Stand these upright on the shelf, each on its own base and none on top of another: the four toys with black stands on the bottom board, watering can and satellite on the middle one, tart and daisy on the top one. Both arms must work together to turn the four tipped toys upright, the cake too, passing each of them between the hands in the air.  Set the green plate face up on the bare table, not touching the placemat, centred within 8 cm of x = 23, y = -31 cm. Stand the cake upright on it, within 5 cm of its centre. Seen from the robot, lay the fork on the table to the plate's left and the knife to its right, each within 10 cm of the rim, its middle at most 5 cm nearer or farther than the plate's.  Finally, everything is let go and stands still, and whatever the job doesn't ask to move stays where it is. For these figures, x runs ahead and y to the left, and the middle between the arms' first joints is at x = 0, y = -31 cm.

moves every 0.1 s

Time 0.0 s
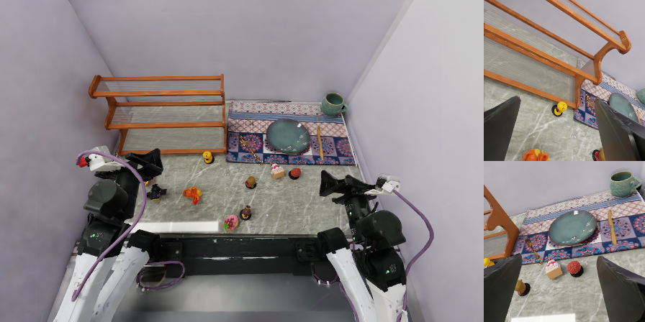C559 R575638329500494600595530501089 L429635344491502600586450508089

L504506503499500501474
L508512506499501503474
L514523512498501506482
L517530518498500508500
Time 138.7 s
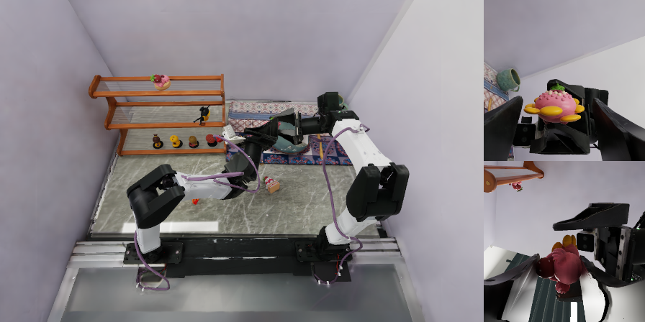C559 R528640374408536514498531405048 L524635375520474594523408469083

hold
hold
hold
L500499500501500499460
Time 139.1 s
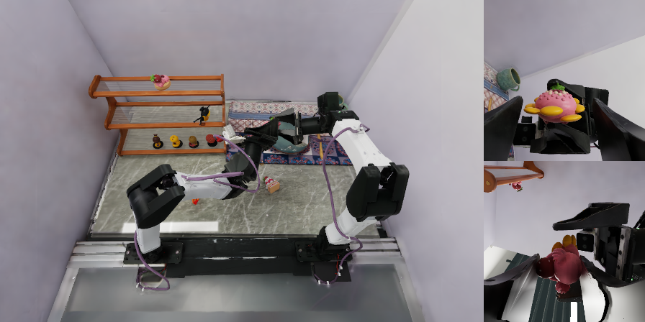C559 R528640374408536514498531405048 L525635375521474594523408469083

L500500500501500499460
L500500500501500499460
L499498499501500499460
L499498499501500499460
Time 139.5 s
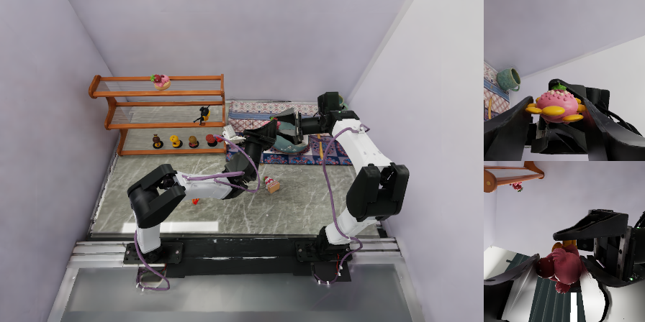C559 R528640374408536514497531405048 L525635376521474594523408469059

L499498499500500499460
L499498499
L499498499
L499498499
L499498499
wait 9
R499500499500500500529
R499500500500500500529
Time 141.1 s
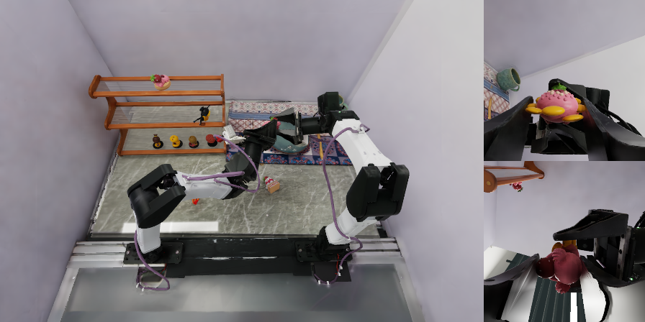C559 R528640374408536514497531405061 L525635376521474594523408469059

R499500500500500500528
hold
hold
hold
hold
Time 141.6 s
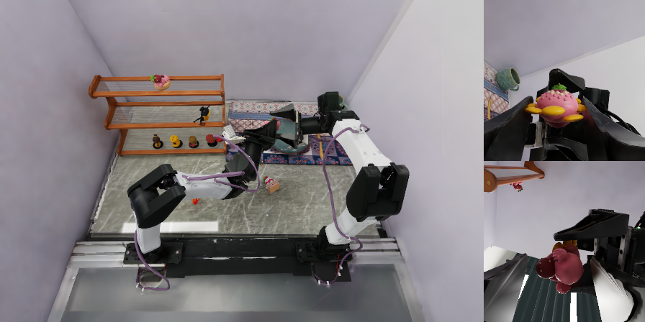C559 R528640374408536515497532405076 L525635376521474594522407469059

R504501499
R508501499
R516501498
R525500498
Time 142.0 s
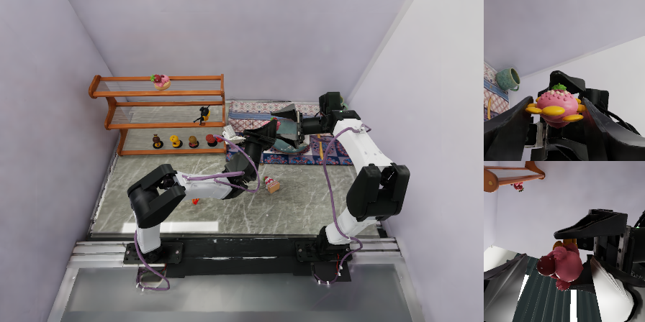C559 R530639374408536516497532405076 L525635376521474594522407469059

R535500497 L496498502501499502490
R539503496 L493497504501499504490
R534509495495497501500 L487494509501499510490
R527512494493497501500 L481494515501498515490
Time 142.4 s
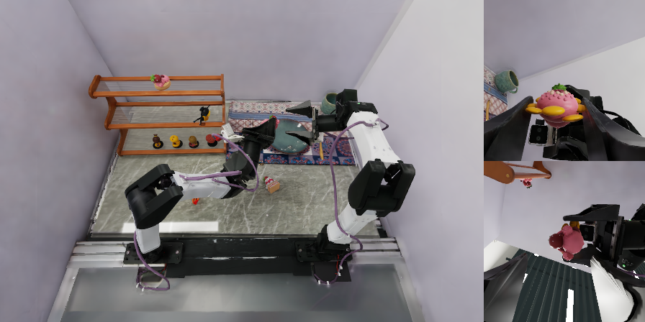C559 R541637375409537519495537407076 L523633376520473594522408469059

R513511492493496502500 L474495522501498523490
R505507492494496503500 L472498526500499529490
R501506494495497503500 L473503527499500534490
R501505497496498503500 L474506527498500537490
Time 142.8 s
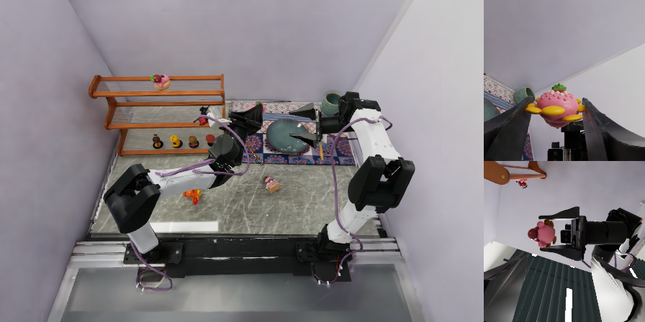C559 R544638373409538516498536407076 L510625384519474595541415468059

R501505500496499503500 L476508527498501538490
R501505500495499503500 L477507527497501538490
R501505501495500502500 L477501528498501537490
R501504501497500502500 L476495528499501535490
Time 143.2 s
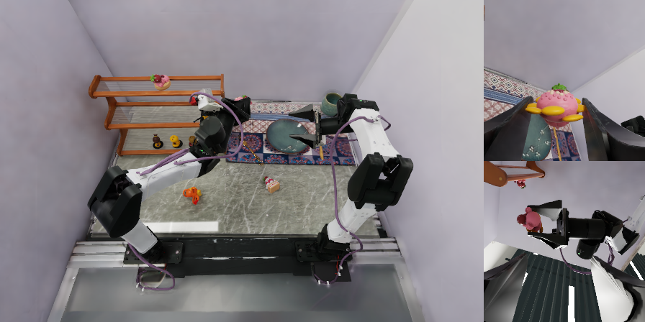C559 R544639373408537514498533406076 L501625392523482596564428471059

L474491527500502535490
L472492527500501535490
L471493527499501535490
L471493526499501534490
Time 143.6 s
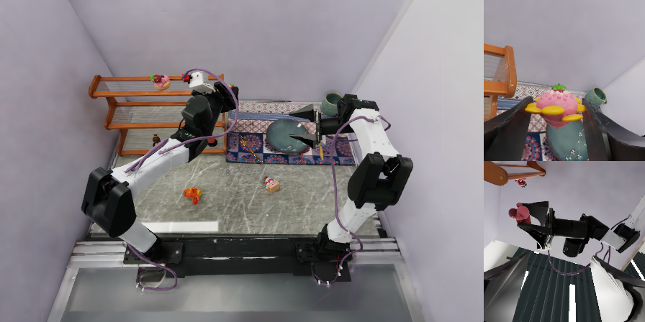C559 R544639373408536514498532405076 L491621401525489596582450473059

L471492526499501534490
L470493527499501534490
L471499529499501533490
L473507532498501531490
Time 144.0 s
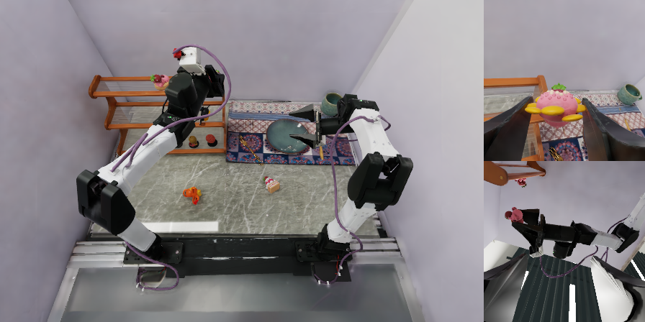C559 R544639373408535514498532405076 L478611408525493597594477474059

L476521536496501527490
L480529538495501522490
L488528530495501516490
L492525526496502511490
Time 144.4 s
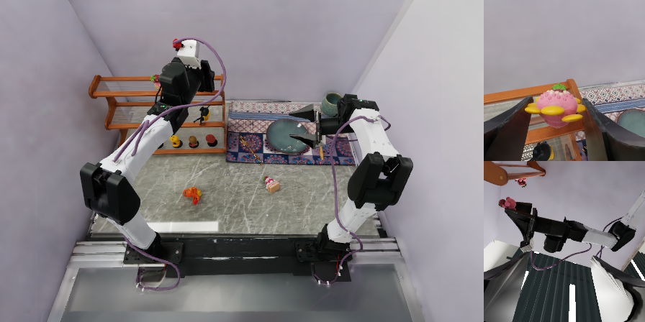C559 R544639373408535514498532405076 L471615417524500597597492476059

L495518522498503507490
L494514523499502505490
L492513523500501504490
L494512521500501503490
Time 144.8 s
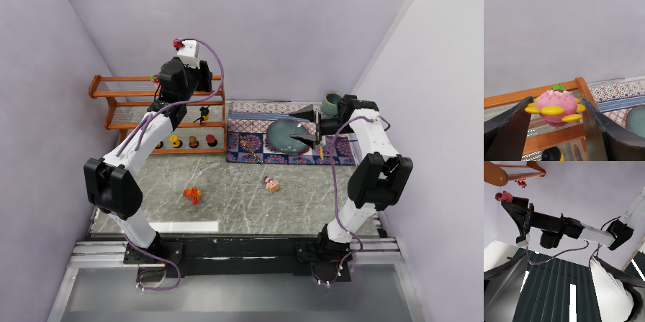C559 R544639373408535514498532405076 L468619421525503597597496475059

L497509516
L498506515
L498504515
L497504517
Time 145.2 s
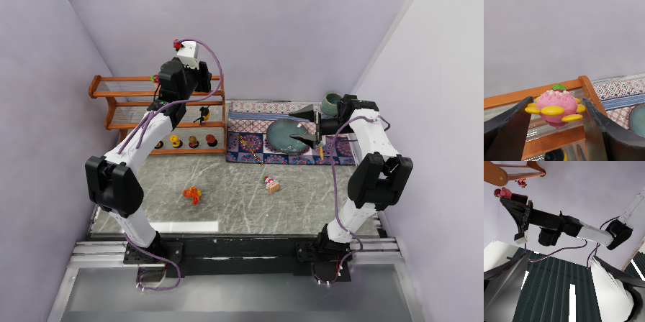C559 R544639373408535514498532405076 L467621422526504596597496474059

L496506519
L496506518
L497504515
L499502513
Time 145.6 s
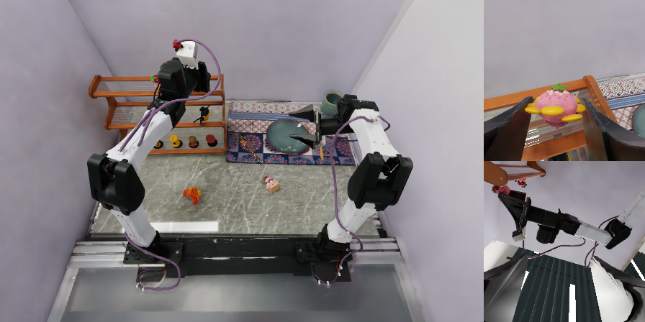C559 R544639373408535514498532405076 L466623424526505596597496474059

L500499511503501501490
L500500511503501501490
L500500511503500501490
L499500511
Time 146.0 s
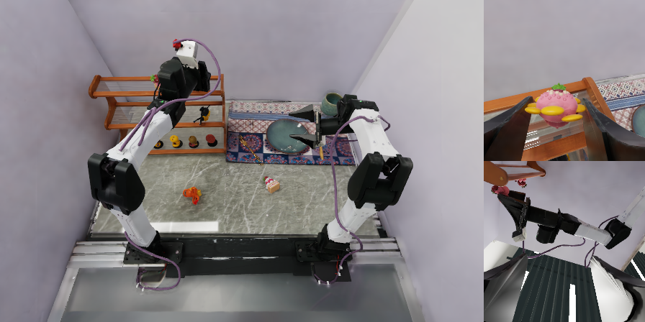C559 R544639373408535514498532405076 L466622425526504596596497474059

L499501510
L499501506
L499499503
L500497500
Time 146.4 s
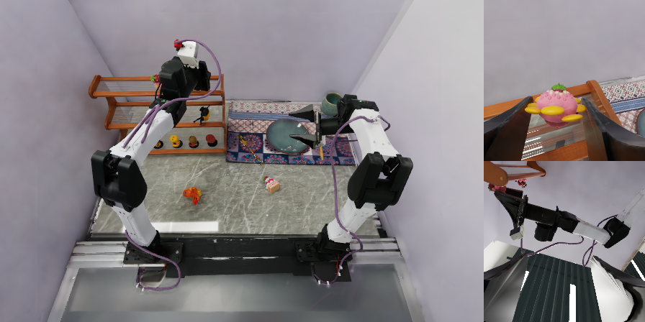C559 R544639373408535514498532405076 L466623427526503596597498474059

L500497499
L500499499
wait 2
L500506499
L500511499
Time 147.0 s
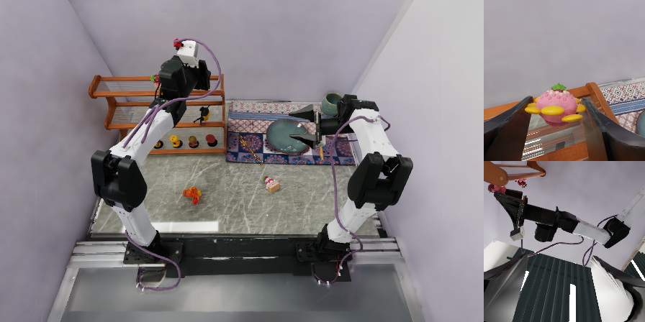C559 R544639373408535514498532405076 L466623427526502596597498474059

L500511499
L500517499
L500521499497500500490
L500522499497500500490
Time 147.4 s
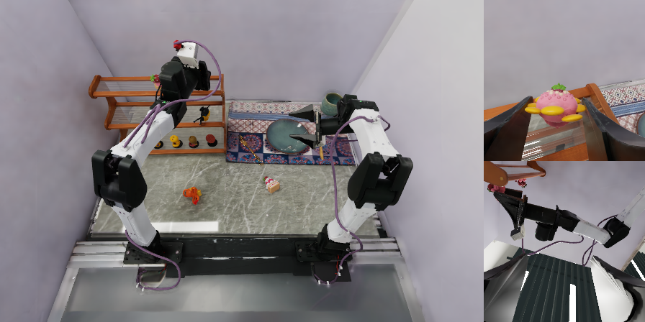C559 R544639373408535514498532405076 L466623428526501597597498474059

L500522499497500500490
L500520499497500500490
L500520498497500500490
L500521498497500500490
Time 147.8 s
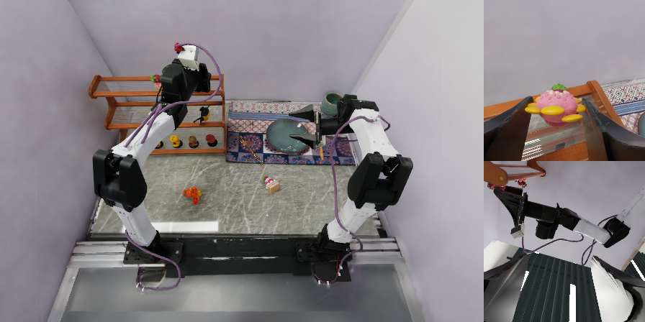C559 R544639373408535514498532405076 L466625428526501597597498474059

L500520498497500500490
L500517498497500500490
L500513498
L500513498
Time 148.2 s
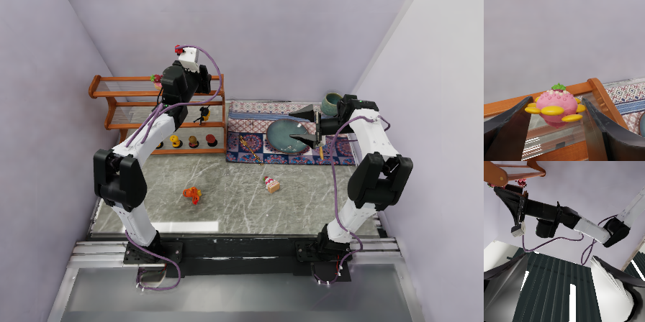C559 R544639373408535514498532405076 L466626428526500597597498474059

L500514498497500500490
L500514498497500500490
L500513498497500500490
L500507499
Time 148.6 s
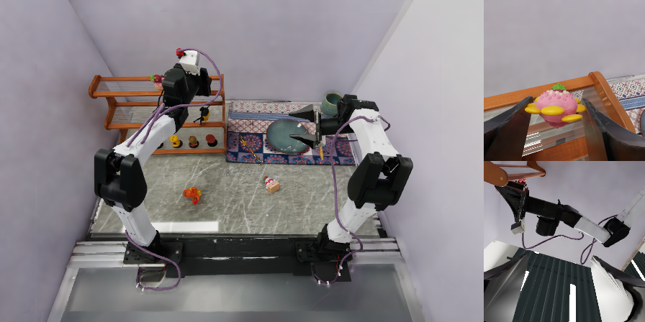C559 R544639373408535514498532405076 L466630428526503596597498474059

hold
hold
hold
L500499499500500500525
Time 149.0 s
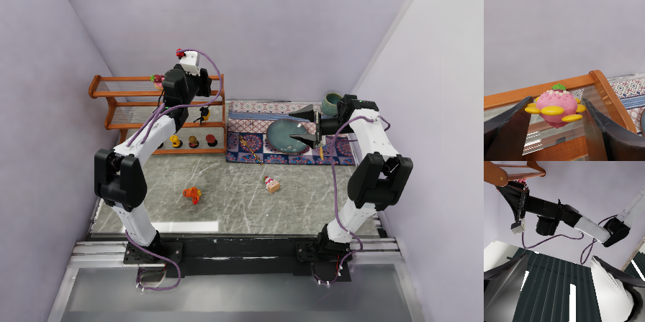C559 R544639373408535514498532405076 L466630427526503596597498474059

L500499499500500500525
L500499499500500500524
hold
hold
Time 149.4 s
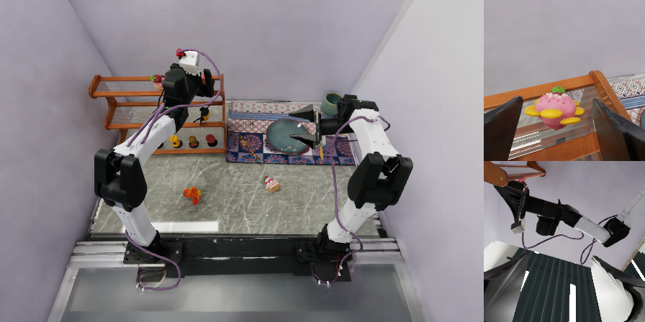C559 R544639373408535514498532405076 L466630428526503596597498474083

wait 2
L500497497
L499494495
L497489490
L496484484
L492484473
L490485465
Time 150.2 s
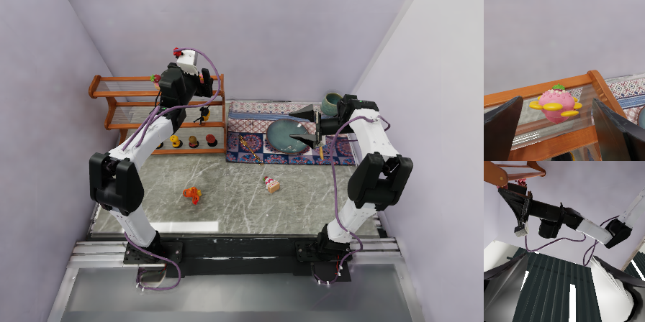C559 R544639373408535514498532405076 L465627423526502597597498474083

L489492459498500500500
L489497458497499501500
L491509458494496502500
L493520459492493503500
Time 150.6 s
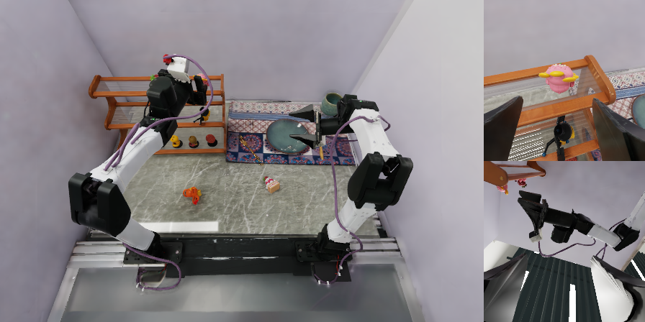C559 R544639373408535514498532405076 L461624410525502597597498475083

L494526463491492503500
L496531463489491504500
L493533464488489504500
L491534462488488504500
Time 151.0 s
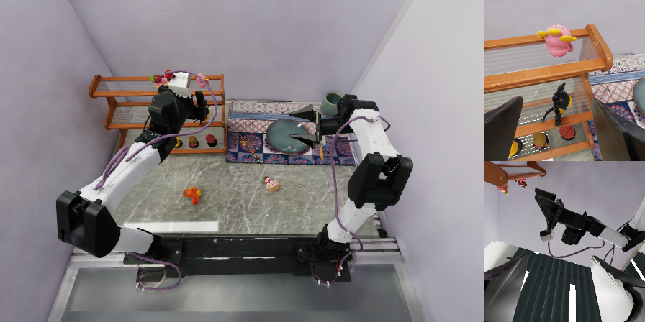C559 R544639373408535514498532405076 L461631398519511598598499481083

L492526473491490503500
L491527473490491504462
L491530472488493504462
L493538465485493505473
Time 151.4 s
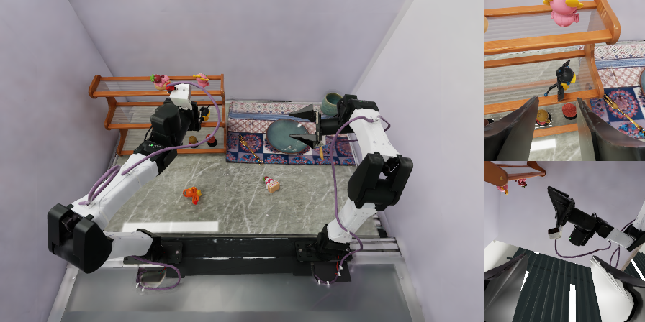C559 R544639373408535514498532405076 L459637389513518598599501487046

L495530472488495504500
L494530472487496504500
L493535471485498504500
L493542465482499505500
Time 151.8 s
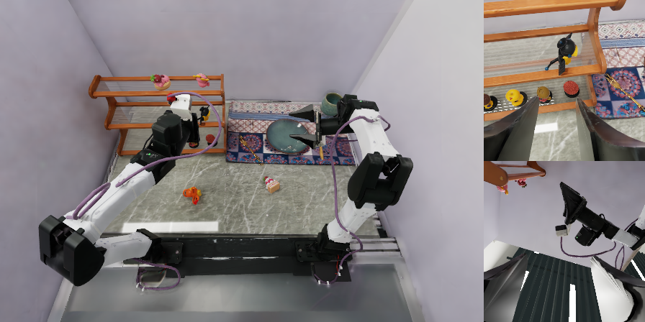C559 R544639373408535514498532405076 L458644381511528595599502488045

L496534471485499505500
L496534470485500505500
L496537469484500505500
L494544463481501506500
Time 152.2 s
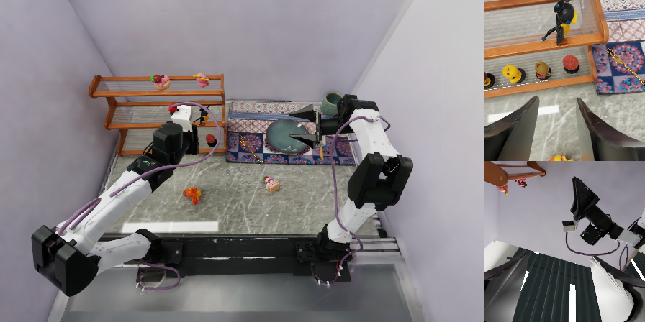C559 R544639373408535514498532405076 L458650373512537592599502486045

L495535470485500505500
L495535469484501505500
L496537467484501505500
L496542461481502506500
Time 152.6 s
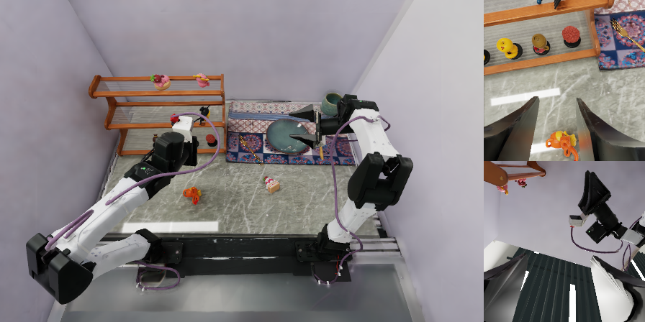C559 R544639373408535514498532405076 L457659364512549586599503484045

L497535468485502505500
L496535468485501505500
L495536466485501504500
L496540460483502504500
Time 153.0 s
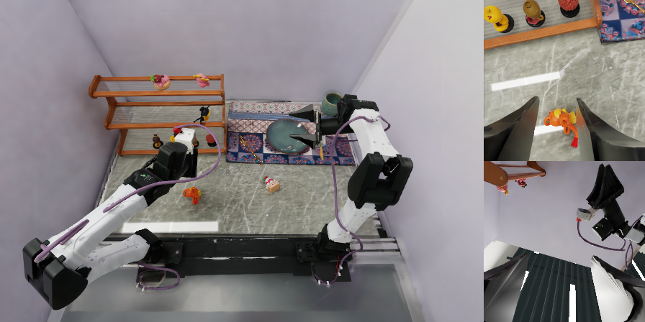C559 R544639373408535514498532405076 L456666356513558581598504482045

L495541457485501502500
L494541457487500501500
L494538461489499500500
L494533466493497499500
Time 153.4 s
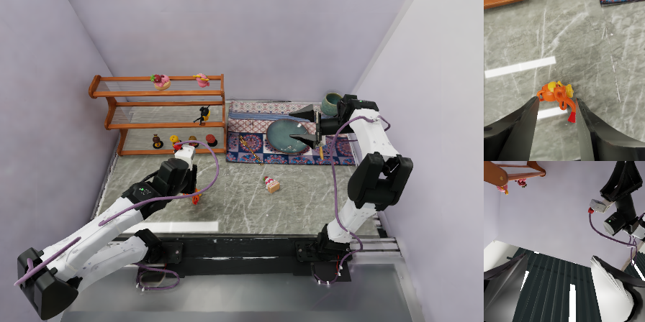C559 R544639373408535514498532405076 L456678343516566574598500479045

L494528472495496498500
L493525476497495498500
L492521481498494499500
L492518485499494500500
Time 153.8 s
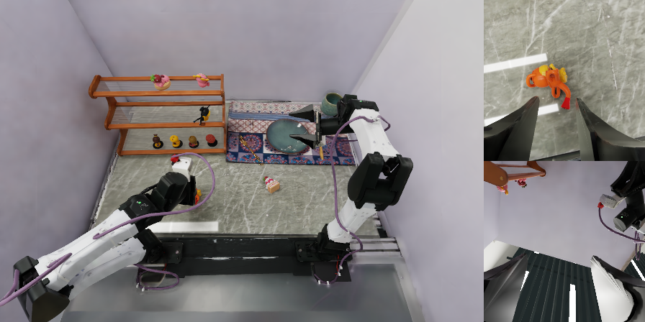C559 R544639373408535514498532405076 L456683336519565573598493480045

L492514490499495502500
L491513492499495503500
L491511493499495503500
L492513492499496503500
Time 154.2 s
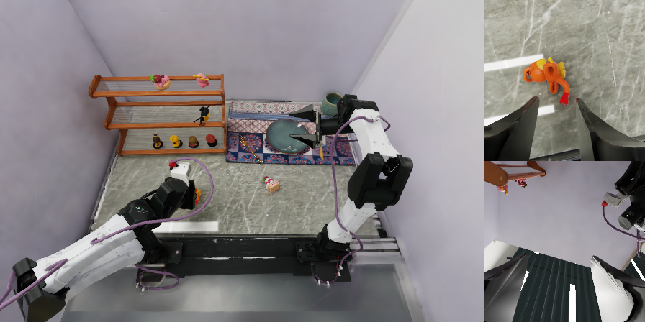C559 R544639373408535514498532405076 L456685334520564574598491482045

L492513492499496503500
L491513492499496503500
L492512493499496503500
L491510495498496504500
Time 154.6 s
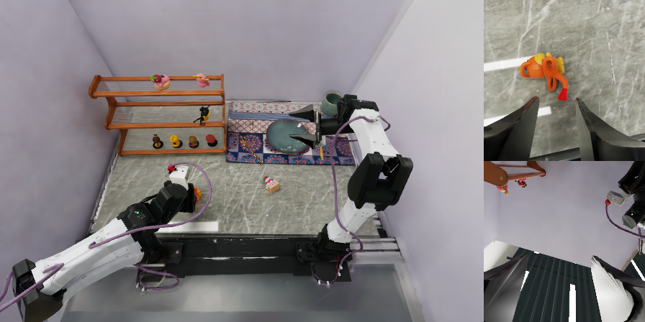C559 R544639373408535514498532405076 L456687332521563575598489483045

L492508497498497505500
L491507498498497506500
L491508498498497506500
L492508498498498506500
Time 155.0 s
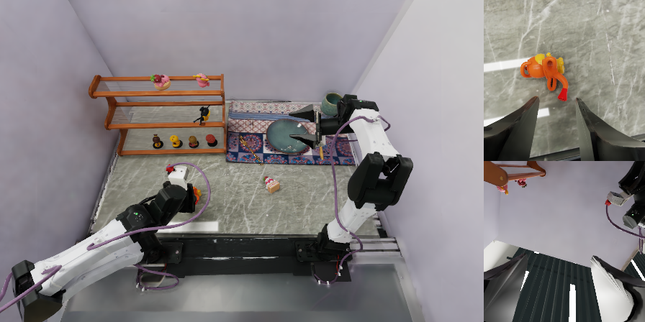C559 R544639373408535514498532405076 L455687332520562576598488484045

L493507498498498505500
L495506498498499504500
L496504498499499503500
L498502499
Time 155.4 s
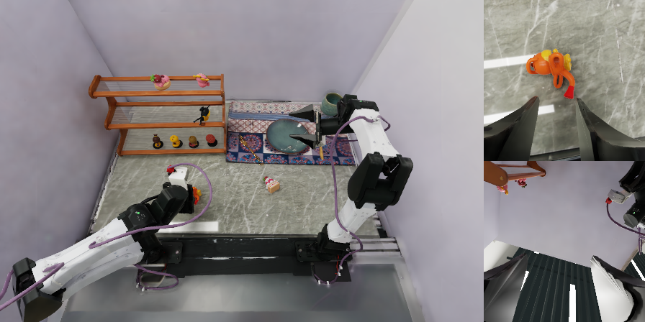C559 R544639373408535514498532405076 L454688331516564575599492486045

hold
hold
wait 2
L502504506
L502508511
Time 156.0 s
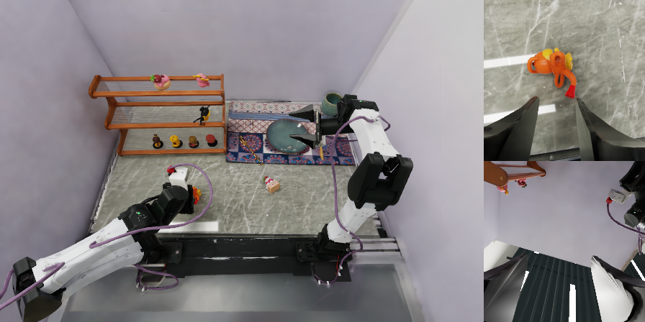C559 R544639373408535514498532405076 L453690331515565575599493486045

L505513519
L508513524502503498500
L512509525503505496500
L514501520504506495500
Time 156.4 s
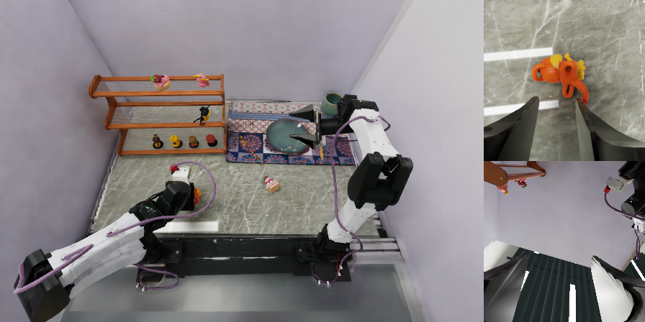C559 R544639373408535514498532405076 L451697336510568572599496490045

L516496519505506495500
L515495518505506495500
L513497517505505496500
L510499515504504496500
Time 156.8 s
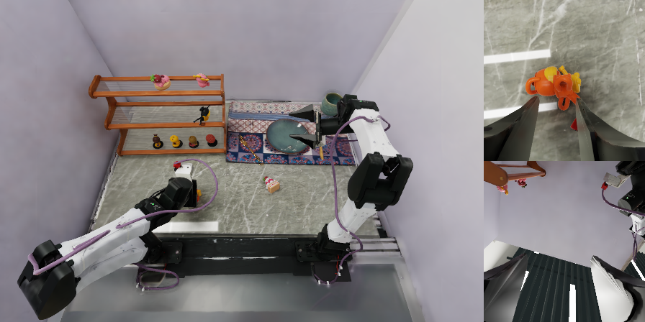C559 R544639373408535514498532405076 L453699340512567573599495489045

L510499513504505497500
L509495512504504496500
L509496511504504497500
L509496511503504497500
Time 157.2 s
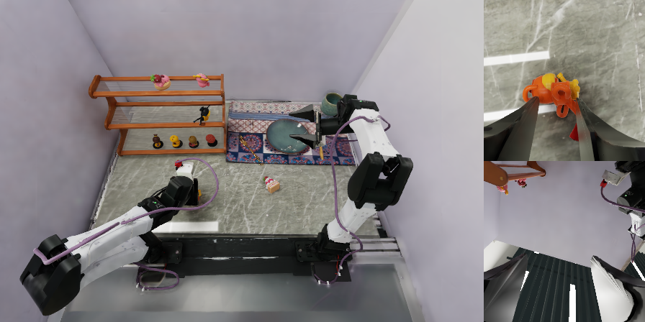C559 R544639373408535514498532405076 L454700342513567573599494488045

L508498511503504498500
L507497509503504498500
L507494507503504497500
L507493506503504497500
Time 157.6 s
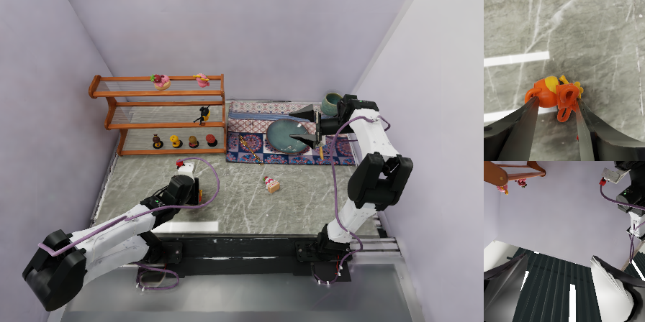C559 R544639373408535514498532405076 L455701343513567573599494487045

L506493505503503497500
L506493505503503498500
L505494504503503498500
L504495503502502498500
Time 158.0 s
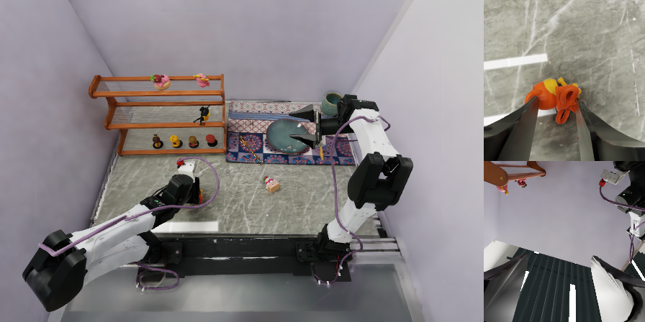C559 R544639373408535514498532405076 L456700344515566574599493486045

L502497502
L501498501
hold
hold
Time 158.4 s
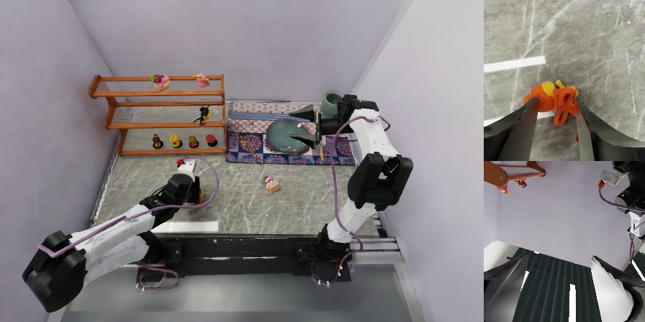C559 R544639373408535514498532405076 L456699344517564575598492484045

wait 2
L501501500
L503501500
L505501501
L507502501
L506501502
L505499502
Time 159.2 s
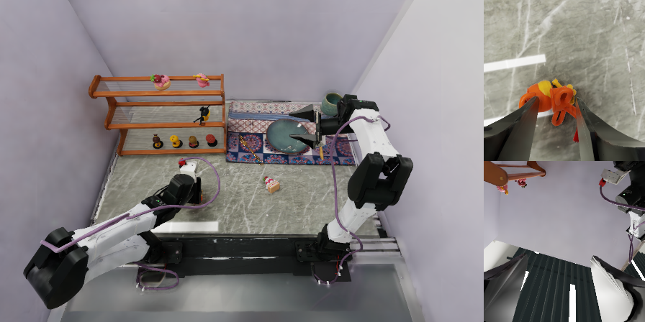C559 R544639373408535514498532405076 L457700344518565574598493483045

L503497503
L502497503
L502497503
L502497503
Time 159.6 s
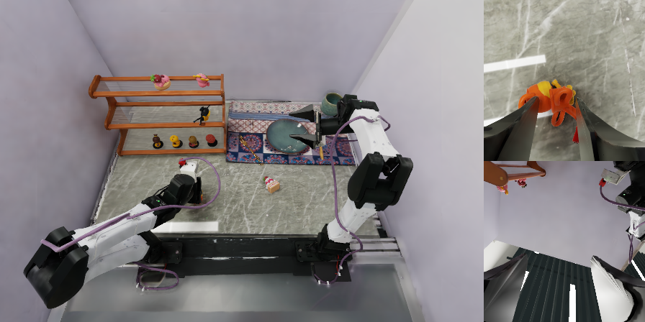C559 R544639373408535514498532405076 L458700344517565574598493483045

L502497503
L502497502
L501497502
L501497501
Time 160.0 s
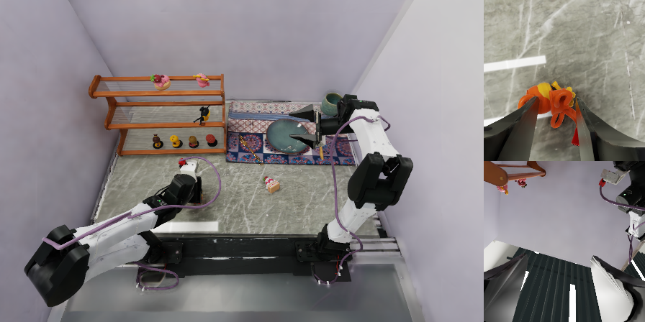C559 R544639373408535514498532405076 L458700345516564575599492485045

L501498501
hold
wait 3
L502500499
L505500499
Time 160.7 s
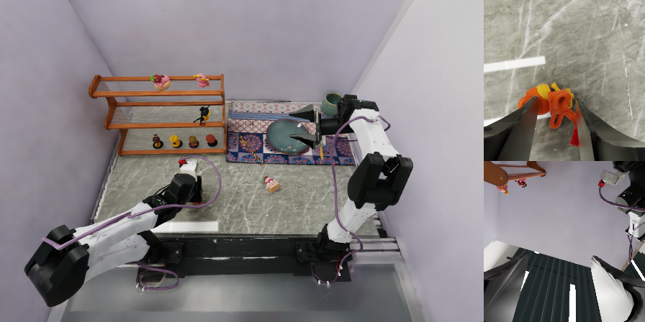C559 R544639373408535514498532405076 L458699345516564575599492485045

L505500499499500501460
L503501499500500501460
L499501500500499501468
L498500500500499500481
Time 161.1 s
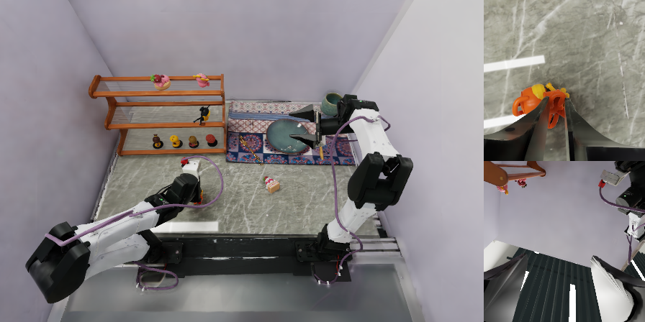C559 R544639373408535514498532405076 L460699345517565574598492484020

L498500500500499500481
L498501500500499500481
R500500500503499498465 L497494499
R499500499507498497465 L496487500
R498499499515495494475 L498475502500497498490
